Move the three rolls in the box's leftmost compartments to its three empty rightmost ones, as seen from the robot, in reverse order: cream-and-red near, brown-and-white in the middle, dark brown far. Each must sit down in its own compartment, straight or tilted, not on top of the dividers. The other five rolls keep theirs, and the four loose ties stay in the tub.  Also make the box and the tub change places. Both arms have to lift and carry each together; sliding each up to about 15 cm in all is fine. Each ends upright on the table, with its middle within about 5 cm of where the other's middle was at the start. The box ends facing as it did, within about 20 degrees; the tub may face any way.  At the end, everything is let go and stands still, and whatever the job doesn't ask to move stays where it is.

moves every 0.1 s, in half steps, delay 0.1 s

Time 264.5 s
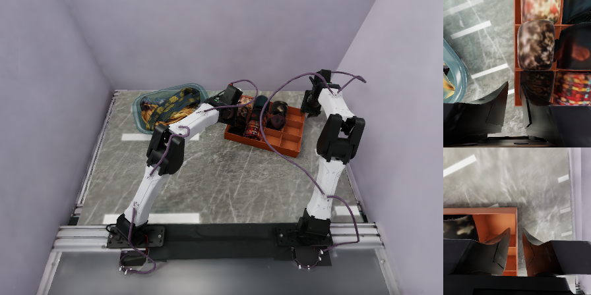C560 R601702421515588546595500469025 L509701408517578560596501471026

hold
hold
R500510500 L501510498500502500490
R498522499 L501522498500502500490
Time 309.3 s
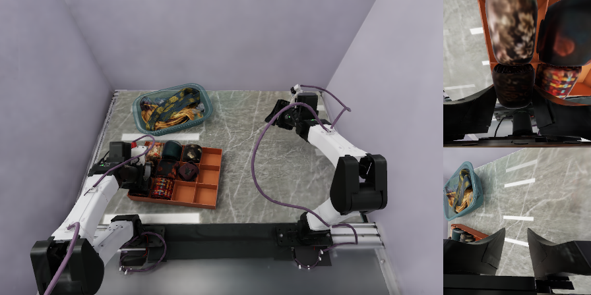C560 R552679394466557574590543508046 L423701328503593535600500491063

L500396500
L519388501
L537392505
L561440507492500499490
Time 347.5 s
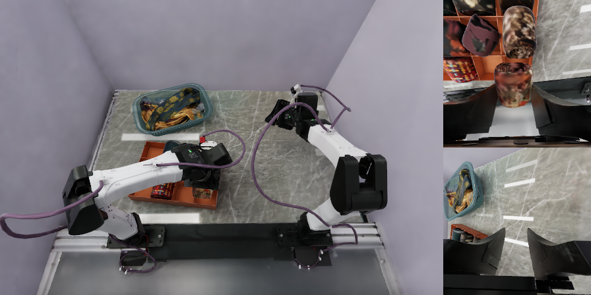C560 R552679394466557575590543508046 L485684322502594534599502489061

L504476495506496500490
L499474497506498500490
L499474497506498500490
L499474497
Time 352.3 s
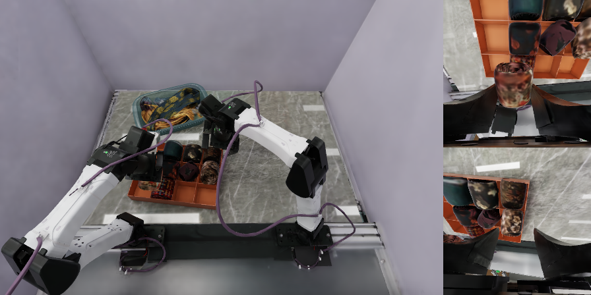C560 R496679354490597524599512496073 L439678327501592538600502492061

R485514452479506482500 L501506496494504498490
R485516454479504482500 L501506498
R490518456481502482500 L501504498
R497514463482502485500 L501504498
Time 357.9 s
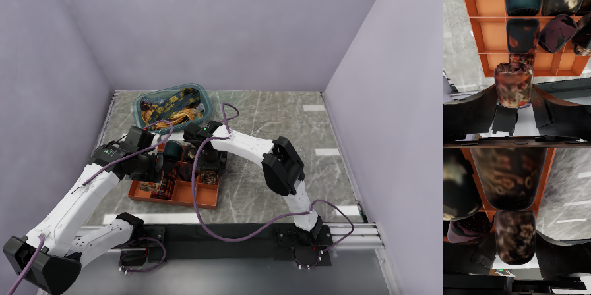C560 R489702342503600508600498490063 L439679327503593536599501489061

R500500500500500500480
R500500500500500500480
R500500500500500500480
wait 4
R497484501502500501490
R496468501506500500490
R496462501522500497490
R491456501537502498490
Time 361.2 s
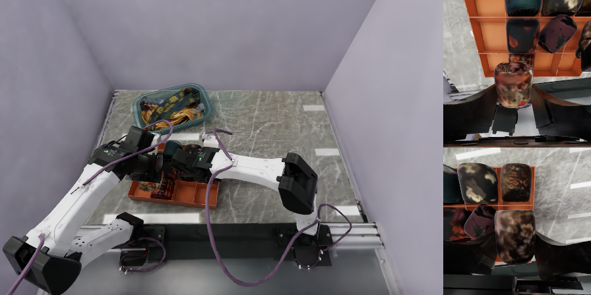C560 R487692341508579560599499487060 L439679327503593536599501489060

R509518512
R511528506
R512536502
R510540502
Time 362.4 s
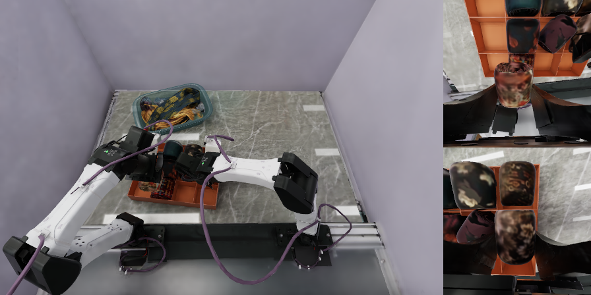C560 R487699343506578563599503487060 L439679327503593536599501489060

R509548499497498490490
R507548498495498490490
R507550498495498490490
R510544497495498490490
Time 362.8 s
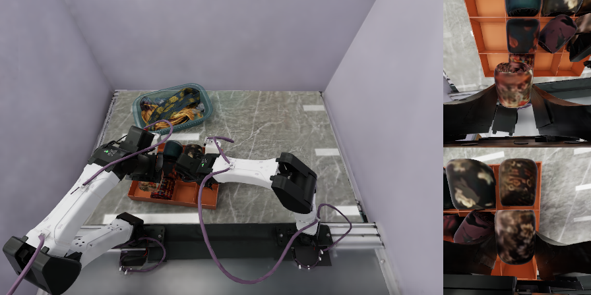C560 R487701343506577563599503487060 L439679327503593536599501489060

R510540497495498490490
R512536496495498490490
R512534496495498490490
R512534496495498490490
R512534496495498490490
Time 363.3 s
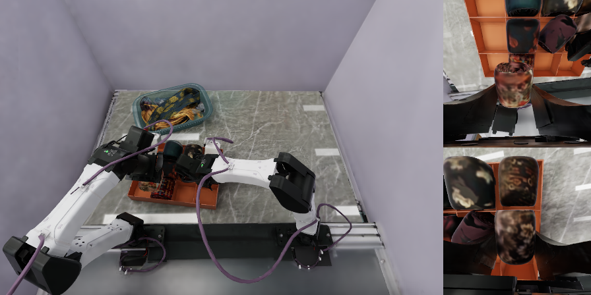C560 R486702343506577563599503487060 L439679327503593536599501489060

R512532496497498490490
R510522497496498492490
R504510499
hold
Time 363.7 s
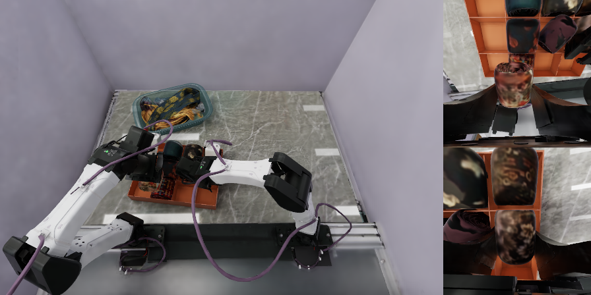C560 R488707343509578562599499487060 L439679327503593536599501489060

hold
hold
R502498501500500500514
R502498501500500500506
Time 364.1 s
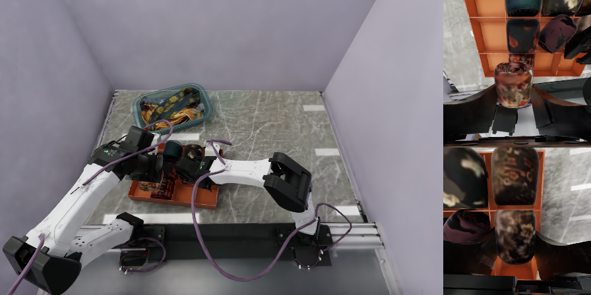C560 R488707343509578562599499488061 L439679327503593536599501489060

R503498499500500500505
R503498499
R503498499
R504498499
R503488499
R500476500
R498460499498500499508
R496442501500500500508
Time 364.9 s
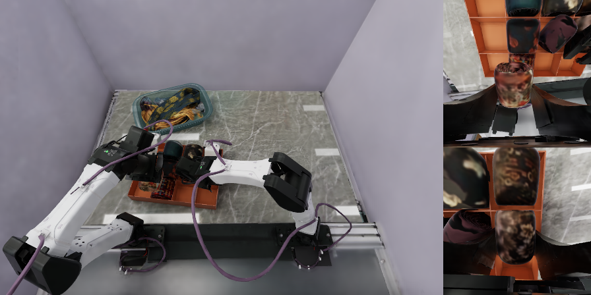C560 R488706343509578562599499488064 L439679327503593536599501489060

R496420501499500502507
R497402501
R498388512
R503378520504498508500
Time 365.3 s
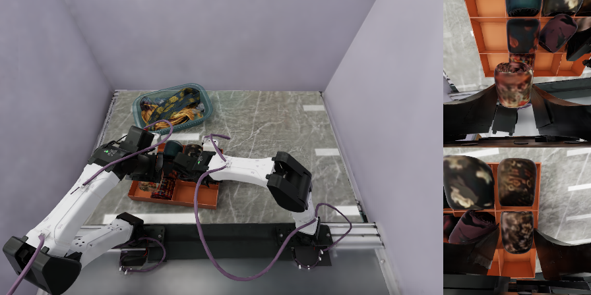C560 R487700344510578561599496488072 L439679327503593536599501489060

R506384524503498510500
R510404542504496512474
R506422560507494515474
R502438575506492519481
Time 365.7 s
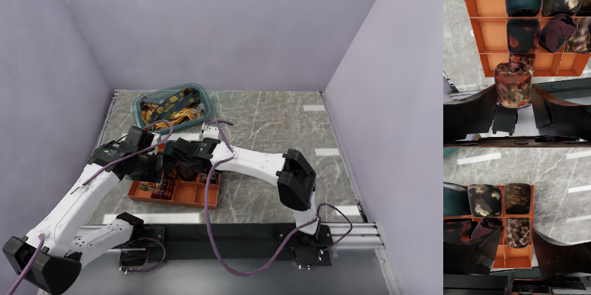C560 R488688350510577563599498488056 L439679327503593536599501489060

R493442583508490524500
R481438587509488529500
R471434585512486532500
R466434588513484535500
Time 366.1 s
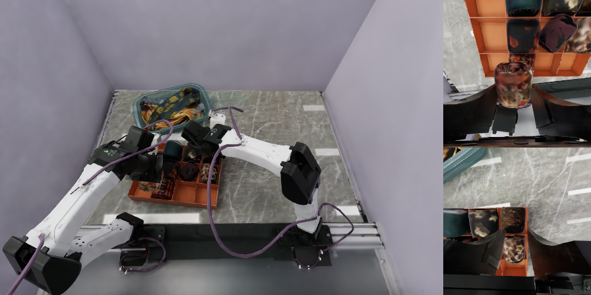C560 R493686363508577564599500487046 L439679327503593536599501489060

R463440591515484535500
R464446593513484535500
R463454595513484535500 L513502498
R460464598514482533500 L525502496
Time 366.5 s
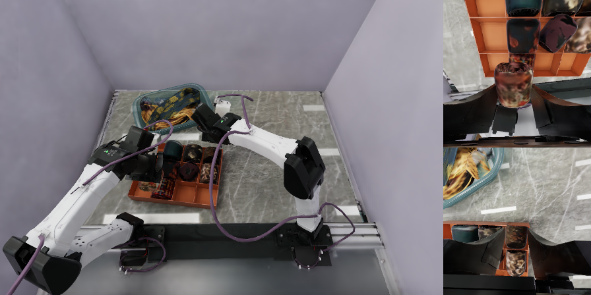C560 R494682377500574567599509490046 L439679327503593536599501490060

R458478598512482530500 L536502496
R458488598512482530500 L553504496
R458486598514482531500 L563504495
R458480598516482533500 L574506495503494503490
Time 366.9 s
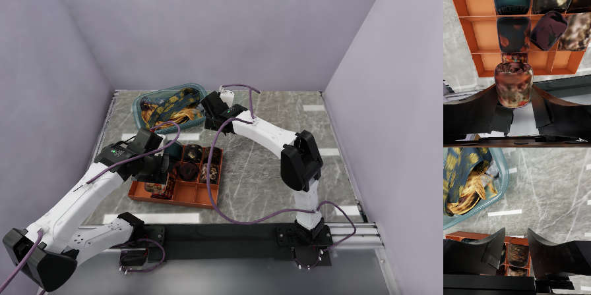C560 R495684391492572569598517493046 L446680325505594535599500487060

R457476599517482534500 L578506496504492501490
R456474603517482534500 L581506500506488502490
R457476601518482532500 L582506502506486500490
R456478597519482530500 L588508504506488500490
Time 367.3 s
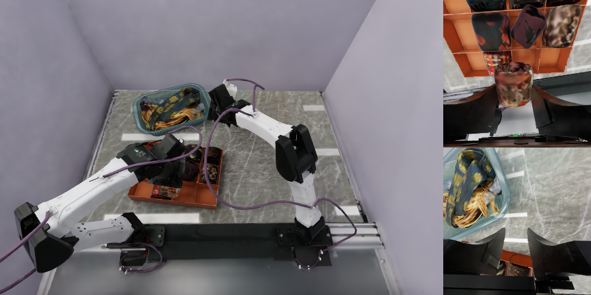C560 R495687406485569571597525496046 L459681323504594533599501484060

R458480591519482530500 L588512504507488498490
R458476585517482530500 L583514505509488499490
R459468560516484525500 L557510508509490499490
R460460545515486523500 L548508509509490499490
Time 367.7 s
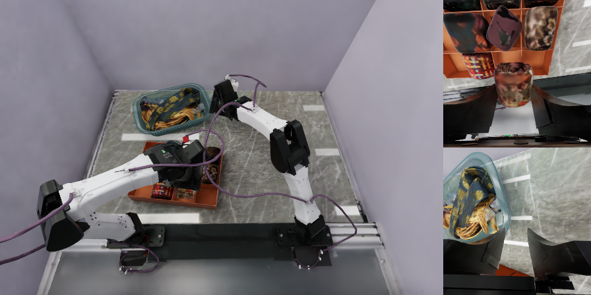C560 R495692419478566572595532499046 L472683321503594533599502486060

R461456531514486520500 L542506509509492499490
R458454527514486520500 L544506508508494501490
R463458527515488518500 L543508505506496500490
R470464525513490517500 L534508506506496500490
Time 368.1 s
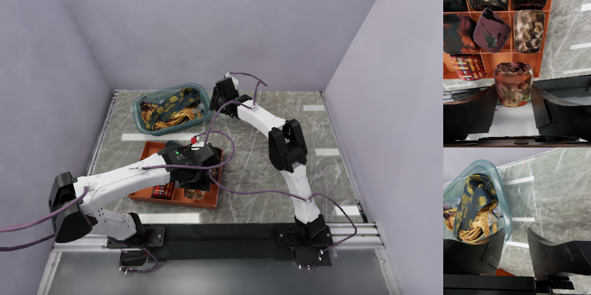C560 R494692422474564573594535502046 L479684321503594534599501488060

R470464523511490517500 L525506507506496500490
R467460520512490515500 L521504506506498500490
R468456518512490515500 L519504505506498502490
R467456514512490515500 L519506505506500502490
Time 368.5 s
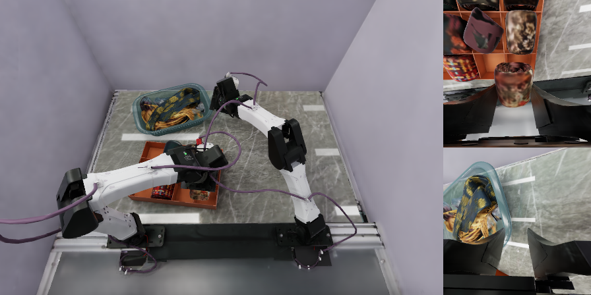C560 R494693424473563573593536502046 L483685321503594534599501490060

R469458510512492515500 L519506505506500502490
R469460510510492514500 L515506505506500502490
R473462509510492512500 L511504506506498502490
R478468507509494510500 L506502506508498503490
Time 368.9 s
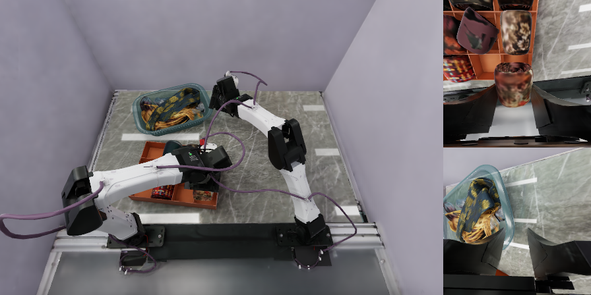C560 R493690425471561574592539505046 L486686321503594534599500490060

R486484503504496506500 L502502505508500503490
R494494500 L501502504508500503490
R497498497 L501502504506500502490
L500502506505500504490
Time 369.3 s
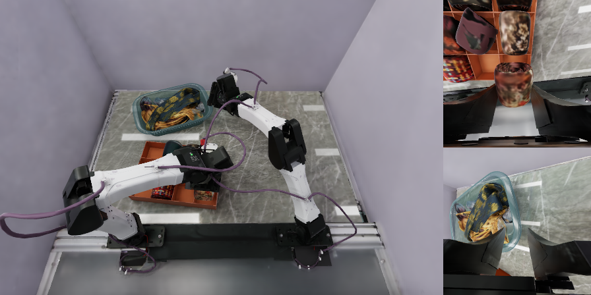C560 R490687426467557575590542508046 L486686321503594534599500490060

R501506496 L499502504
R501506496
R501506496
R501506496
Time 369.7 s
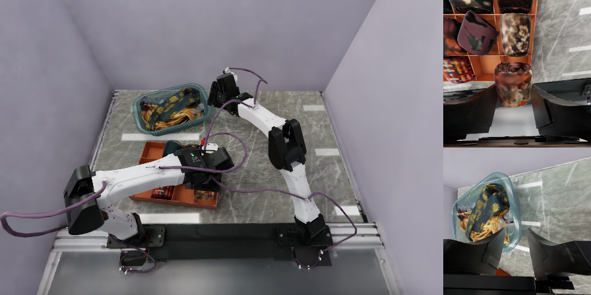C560 R490687426466557575590542508046 L486686322502593536599502490060

R501506496
R499506496
R499506496
R499504496
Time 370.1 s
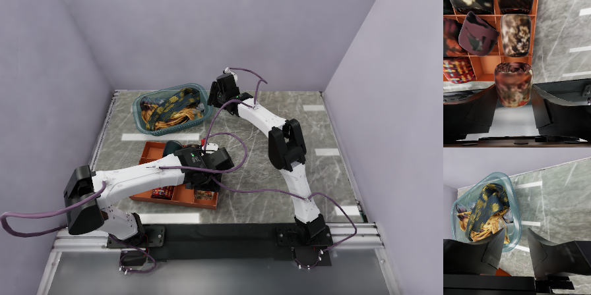C560 R490687426467557575590542508046 L486686322502593537599502490060

R501504498
hold
hold
hold
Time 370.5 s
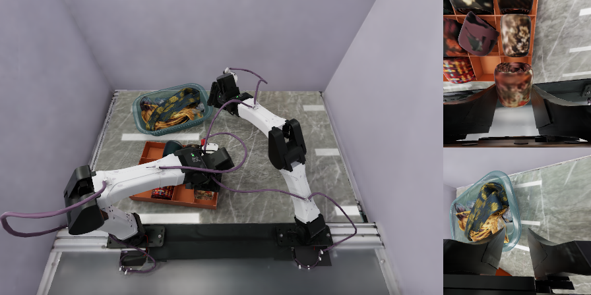C560 R490687426467558574591542508046 L486686322502593537599502490060

L499516497
L497532497
L497552497
L494572494
L495576496
L501572498
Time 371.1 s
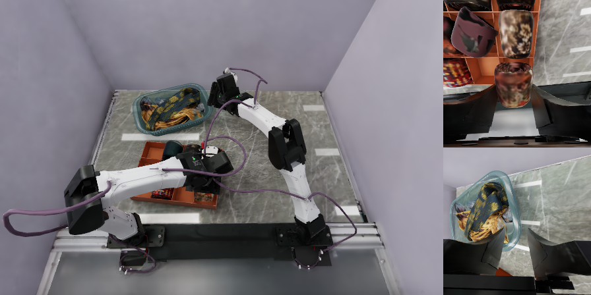C560 R490687426467558574591542508046 L486692322501593536599503490060

L504564501
L502556501
L500548500
L498534499
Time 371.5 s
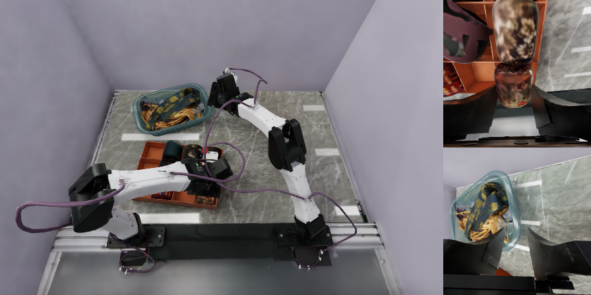C560 R490687426467558574591542508046 L486700322501593536599503490060

L498530499
L496530499
L493534495
L491532495
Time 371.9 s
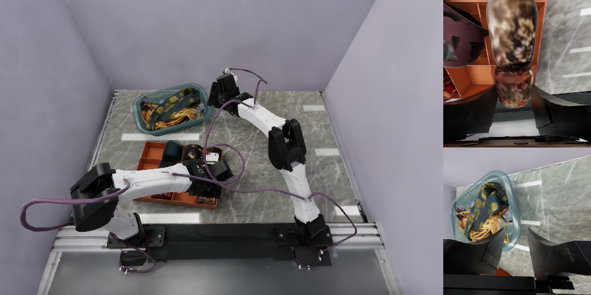C560 R490687426467558574591542508046 L487703322502593537599501490060

L492530497
L494528498
L494528498
L494524498
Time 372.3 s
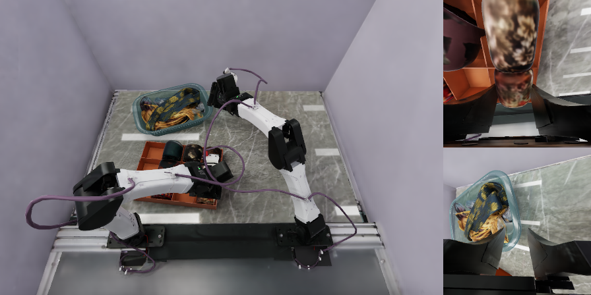C560 R490688426467558574591542508046 L487706322502593537599502490060

L494518498
L492514497
L492514497
L492514497
L492514497
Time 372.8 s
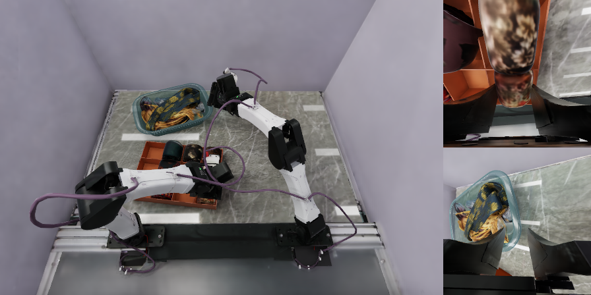C560 R490688426467558574591542508046 L487707322502593537599502490060

L492512497
L495508496
L495506496
L495504496
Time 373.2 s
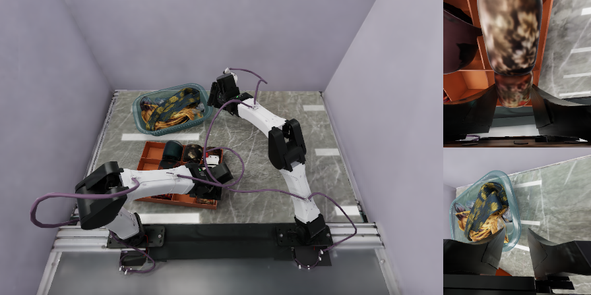C560 R490688426467558574591542508046 L487708322502593537599502490060

L494504498
L495502496
L495502496
L495502496
L495502496499500502514
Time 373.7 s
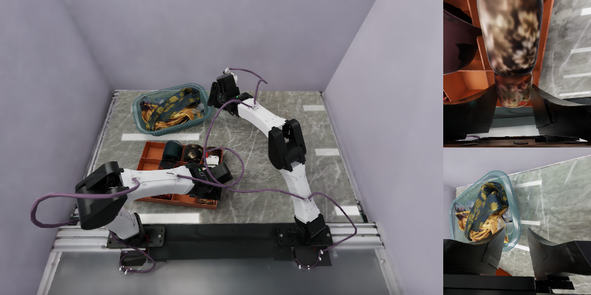C560 R490688426467558574591542508046 L487708322502593537599502490060

L495502496499500502509
L497502497499500502507
hold
hold
